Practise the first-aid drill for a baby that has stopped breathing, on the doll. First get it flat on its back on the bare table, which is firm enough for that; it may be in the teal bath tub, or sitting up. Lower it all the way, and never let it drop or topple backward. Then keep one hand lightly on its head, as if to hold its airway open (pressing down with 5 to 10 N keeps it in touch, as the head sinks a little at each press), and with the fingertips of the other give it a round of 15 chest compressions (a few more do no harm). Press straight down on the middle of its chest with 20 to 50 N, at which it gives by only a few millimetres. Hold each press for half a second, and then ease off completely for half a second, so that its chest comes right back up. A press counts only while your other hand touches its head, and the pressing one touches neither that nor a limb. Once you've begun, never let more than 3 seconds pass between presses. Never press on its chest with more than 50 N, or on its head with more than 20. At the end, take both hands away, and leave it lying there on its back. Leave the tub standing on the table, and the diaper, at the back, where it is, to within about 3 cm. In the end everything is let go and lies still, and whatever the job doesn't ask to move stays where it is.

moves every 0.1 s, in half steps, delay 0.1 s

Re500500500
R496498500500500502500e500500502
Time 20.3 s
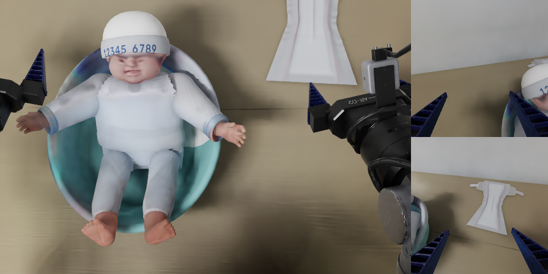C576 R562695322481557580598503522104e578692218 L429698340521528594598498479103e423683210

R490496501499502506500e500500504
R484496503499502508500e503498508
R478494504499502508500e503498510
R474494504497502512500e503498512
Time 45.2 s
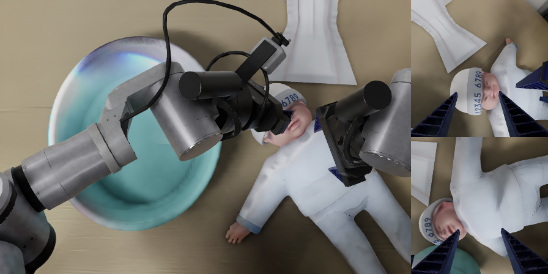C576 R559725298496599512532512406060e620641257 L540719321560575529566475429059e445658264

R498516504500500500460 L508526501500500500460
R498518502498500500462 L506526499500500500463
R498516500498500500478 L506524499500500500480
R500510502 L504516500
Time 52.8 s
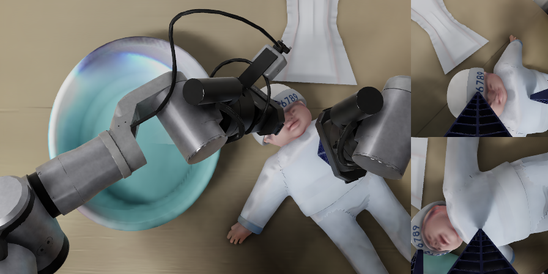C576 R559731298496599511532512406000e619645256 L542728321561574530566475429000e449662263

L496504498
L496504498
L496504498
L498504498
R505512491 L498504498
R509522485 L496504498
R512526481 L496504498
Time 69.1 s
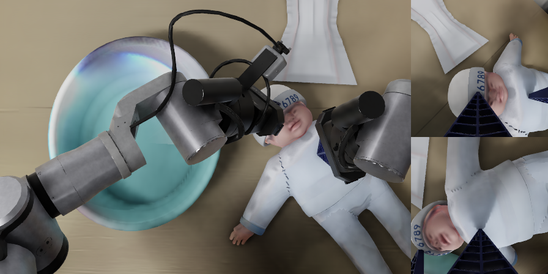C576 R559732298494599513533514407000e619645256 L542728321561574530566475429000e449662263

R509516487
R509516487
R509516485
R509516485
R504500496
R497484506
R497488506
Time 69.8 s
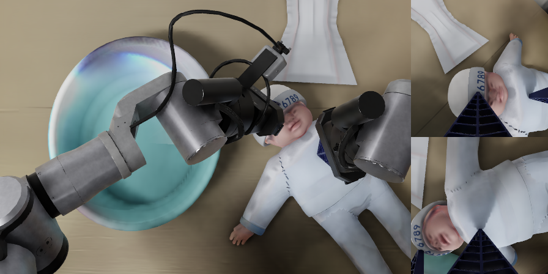C576 R560732298495599511532512406000e619645256 L542728321561574530566475429000e449662263

R497494506
hold
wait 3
R505512491
R509522485
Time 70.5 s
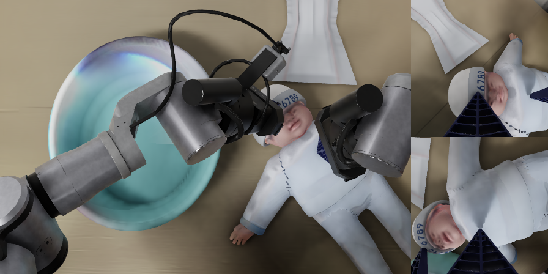C576 R559731299495599511532512406000e619644257 L542728321560574530566475429000e449662263

R510526483
R509518487
R507516487
R507516487
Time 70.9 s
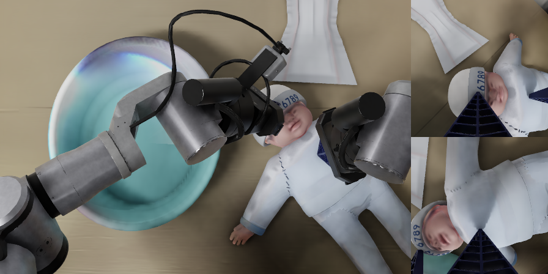C576 R560732298495599513533514407000e619645256 L542728321561574530566475429000e449662263

R507516487
R507516487
R507516487
R507516487
R502500498
R497484508
R497486508
R497494506
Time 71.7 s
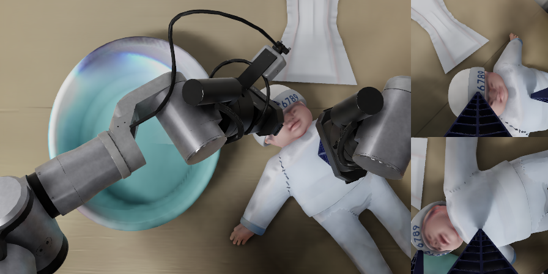C576 R560731298496599511532512406000e619645256 L542728321560574530566475429000e449662263

hold
hold
R505516489 L500504500
R510530481 L498504498
R510524481 L498504498
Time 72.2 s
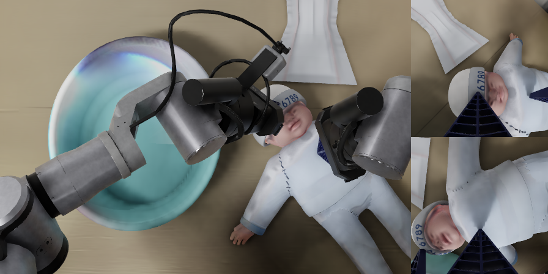C576 R559732298495599512533513406000e619645256 L542728321561574530566475429000e449662263

R509516485 L498504498
R509516487 L498504498
R509516487 L498504498
R509516487 L498504498
R509516487 L498504498
R502500496 L498504498
R497484506 L498504498
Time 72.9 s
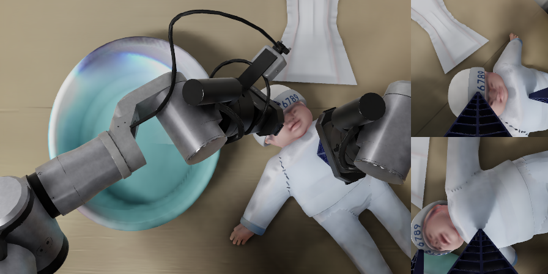C576 R560732298495599513533514407000e619645256 L542728321561574530566475429000e449662263

R497488506 L498504498
R497494508 L498504498
L498504498
L498504498
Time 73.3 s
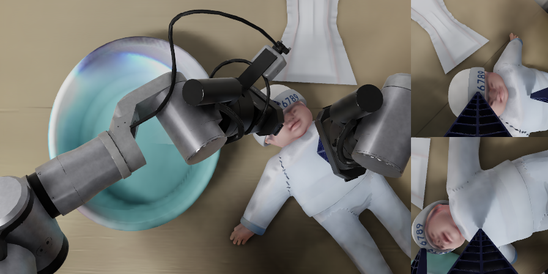C576 R559731299496599511532512406000e619644257 L542728321560574530566475429000e449662263

L498504498
L498504498
R505514489 L498504498
R512530479 L498504498
R512526481 L498504498
R509516487 L498504498
R509516487 L498504498
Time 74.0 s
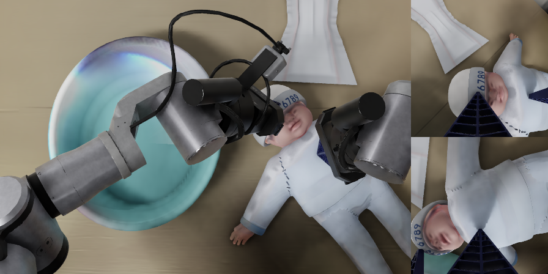C576 R559732298494599513533514407000e619645256 L542728321561574530566475429000e449662263

R509516487 L498504498
R509516487 L498504498
R509516487 L498504498
R504500496 L498504498
R497486506 L498504498
R497488506 L498504498
R497494506 L498504498
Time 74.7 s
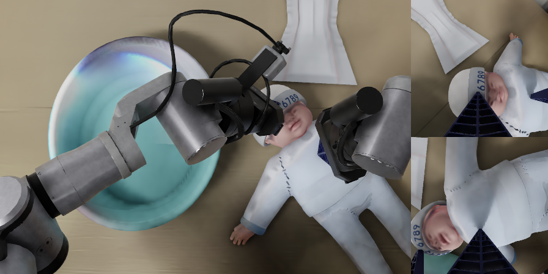C576 R559731298496599511532512406000e619645256 L542728321561574530566475429000e449662263

L498504498
L498504498
L498504498
L498504498
R505512491 L498504498
R509522485 L498504498
R512526481 L498504498
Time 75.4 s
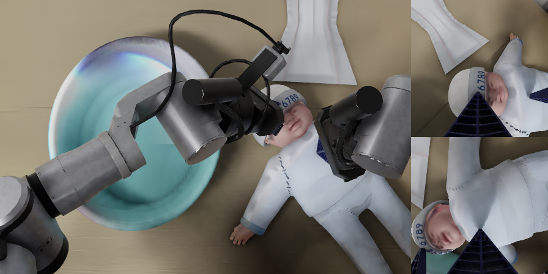C576 R559732298495599512533513406000e619645256 L542728321561574530566475429000e449662263

R509518485 L498504498
R509516487 L498504498
R509516487 L498504498
R509516487 L498504498
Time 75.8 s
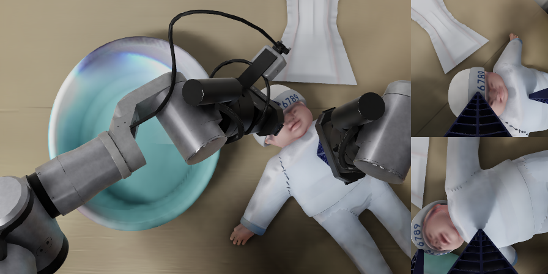C576 R559732298494599513533514407000e619645256 L542728321561574530566475429000e449662263

R509516487 L498504498
R509516487 L498504498
R509516487 L498504498
R507510491 L498504498
R505504493 L498504498
R504502496 L498504498
R502498500 L498504498
R500496502 L498504498
R498492504 L498504498
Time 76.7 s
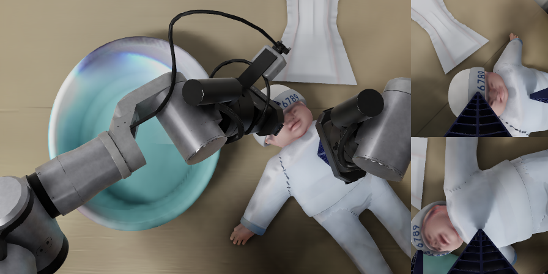C576 R560732298495599511532512406000e619645256 L542728321561574530566475429000e449662263

R497490506 L498504498
R497494506 L498504498
R498498502 L498504498
L498504498
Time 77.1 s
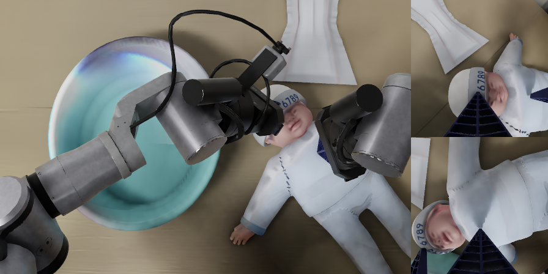C576 R559731299496599511532512406000e619644257 L542728321561574530566475429000e449662263

L498504498
L498504498
L498504498
L498504498
L498504498
L498504498
L498504498
L498504498
L498504498
L498504498
R505516491 L498504498
R512530481 L498504498
R510524479 L498504498
R508516483 L498504498
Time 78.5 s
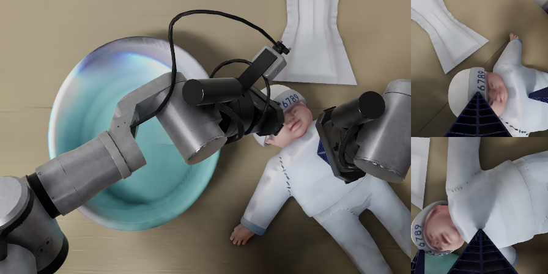C576 R560732298495599513533514407000e619645256 L542728321561574530566475429000e449662263

R509516485 L498504498
R507516485 L498504498
R507516485 L498504498
R509516485 L498504498
R501502494 L498504498
R496486504 L498504498
R496488504 L498504498
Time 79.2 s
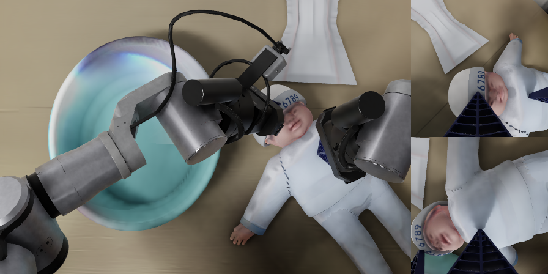C576 R560732298495599512532513406000e619645256 L542728321561574530566475429000e449662263

R495494507 L498504498
L498504498
L498504498
L498504498
L498504498
R505514489 L498504498
R512530479 L498504498
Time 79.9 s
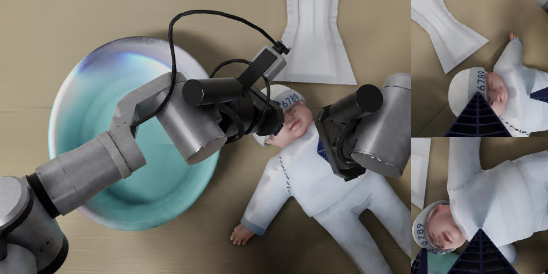C576 R559731299495599511532512406000e619644257 L542728321561574530566475429000e449662263

R512526481 L498504498
R509516485 L498504498
R509516485 L498504498
R509516485 L498504498
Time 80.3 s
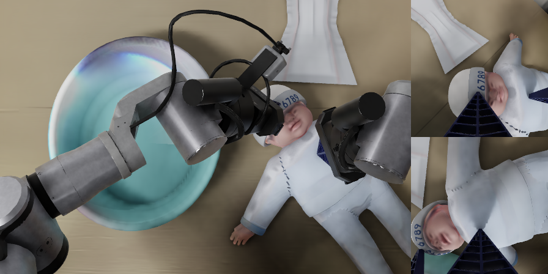C576 R559732298494599513533514407000e619645256 L542728321561574530566475429000e449662263

R509516485 L498504498
R509516485 L498504498
R504500496 L498504498
R497486506 L498504498
R497488506 L498504498
R497494506 L498504498
L498504498
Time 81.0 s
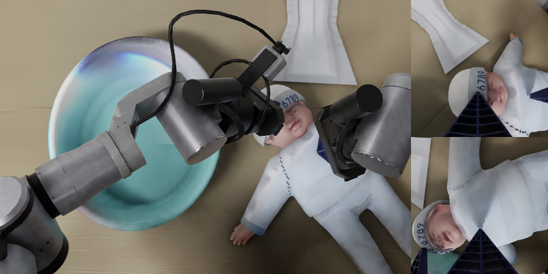C576 R559731299496599511532512406000e618644257 L542728321561574530566475429000e449662263

L498504498
R500486500 L500490500
R498472502 L502476500
R499446506 L504446502
R498430504 L507420507
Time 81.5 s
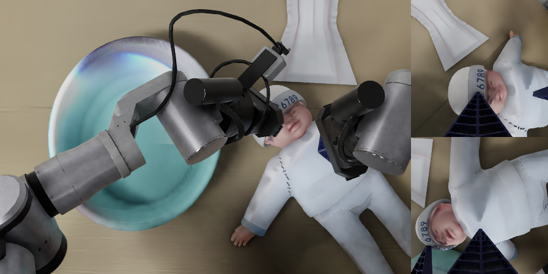C576 R559727298496599510533511406000e619643257 L541727320559576529566475430000e448661263

R499454506 L509438511
R498486504 L509472509
L505486506
L505486508
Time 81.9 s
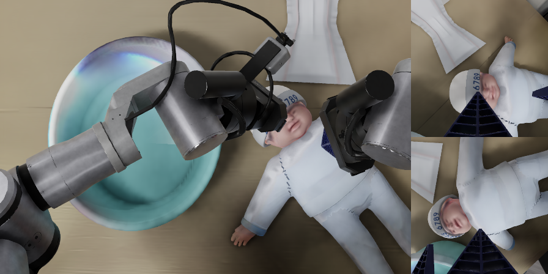C576 R559720299495599511533512406000e619639258 L541719320559575529566475429000e447658265

L505486508
L507486507
L505490506
L502494504
L502496502
hold
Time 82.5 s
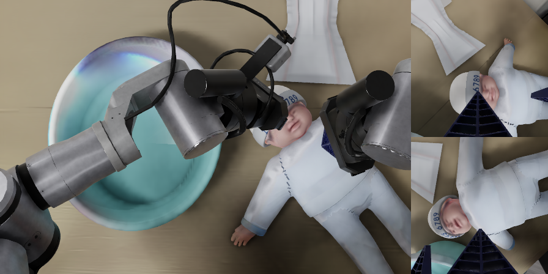C576 R559720299495599511532512406000e620638257 L542718321560574529566475429000e446657265

hold
R525486488500500500540 L477484488500500500540
R548472478500500500540 L453470474500500500540
R552470479500500500540 L449472471500500500540
R550470477500500502540 L453472468500502500540
R552468477502500502540 L451470468498500500540
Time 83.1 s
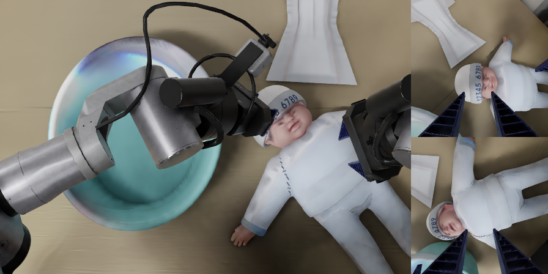C576 R568714295496599511532511406051e626632251 L533712317560574530566475429052e437655263

R548472479502500500540 L455472470498500500540
R527484487500500500528 L474484480500502500526
R521488490500500500514 L478488484500500500512
R523486490 L476486482
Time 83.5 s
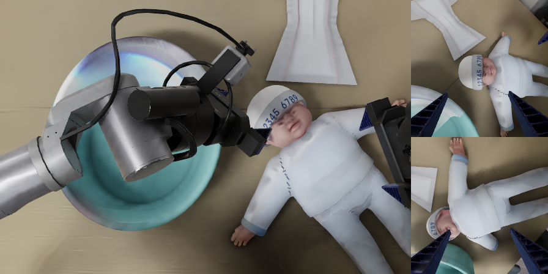C576 R577709291496599511532512406100e632625244 L525707312560574530566475429101e428652260

R525486492 L474488484
R519488492 L481492488
R513490493 L485494489
R512492495 L487494491
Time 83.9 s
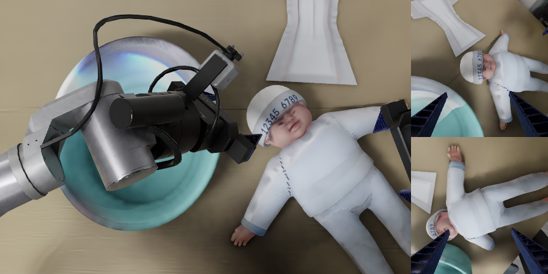C576 R581707289496599511532512406102e634620239 L521705309560574530566475429103e423651258

R510494497 L489496493
R510496497 L489496493
R508494495 L489496493
R508494495 L489496493
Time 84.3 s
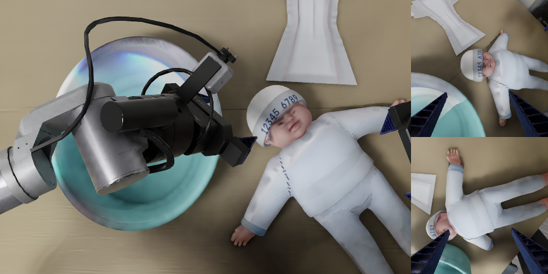C576 R584705288496599511532512406102e635618237 L519703308560574530566475429103e421650256

R506496499 L491498493
L496500496e500508496
Le502510498
hold
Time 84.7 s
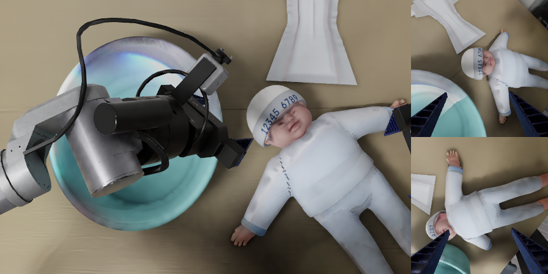C576 R585705288496599511532512406102e635616236 L517702307560574530566475429103e420649255

hold
hold
hold
hold
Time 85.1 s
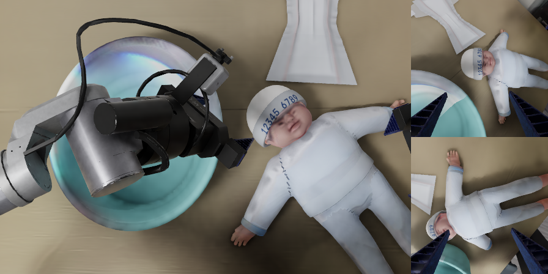C576 R585705288495599511532512406102e635616236 L517702307560574530566475429103e420650255

hold
hold
hold
hold
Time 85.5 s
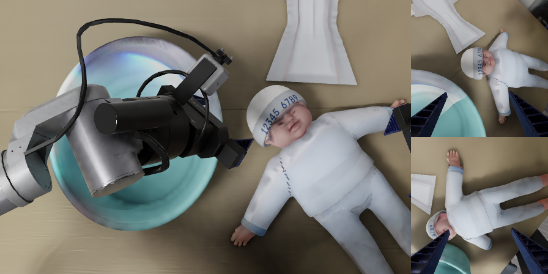C576 R585705288495599511532512406102e635616236 L517703307560574529566475429103e420650255

hold
hold
hold
hold
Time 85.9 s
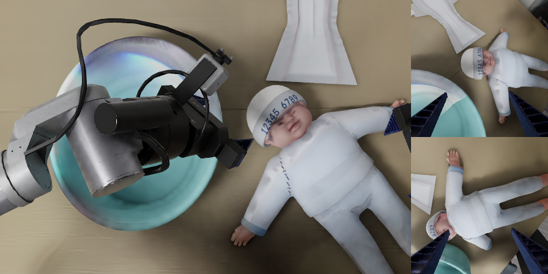C576 R585705288495599511532512406102e635616236 L517703307560574529566475429103e420650255

done
